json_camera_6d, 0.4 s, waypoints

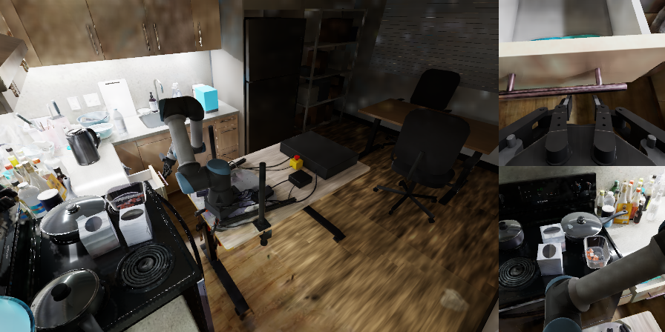R -633 72 1719, -44 86 26, -53 -48 70, 30. Camera 885, 0 -83 -56
{"arm": {"position": [-0.633, 0.072, 1.719], "rotation": [-0.728, -0.171, -0.664, -0.526, -0.481, 0.702], "gripper": 0.030}}

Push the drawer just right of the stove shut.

{"arm": {"position": [-0.648, 0.078, 1.710], "rotation": [-0.728, -0.170, -0.664, -0.527, -0.482, 0.700], "gripper": 0.030}}
